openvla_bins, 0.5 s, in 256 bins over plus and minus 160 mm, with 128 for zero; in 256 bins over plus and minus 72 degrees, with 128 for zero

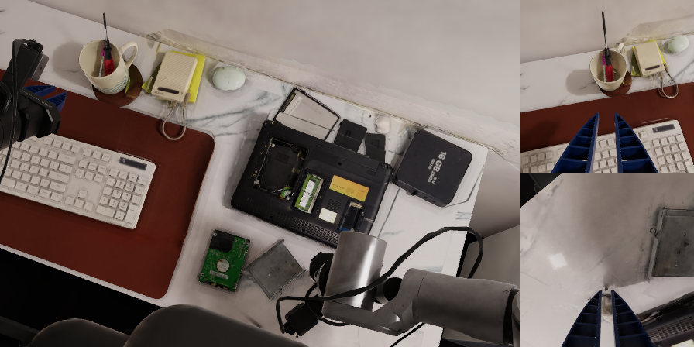R 134 205 1135, 0 23 97, -63 -75 17, 11. L -348 -133 1068, 28 -35 90, 89 45 -10, 19. Camera 1177, 0 -23 -97

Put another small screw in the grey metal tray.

128 130 135 128 128 128 24 128 128 128 128 128 128 49
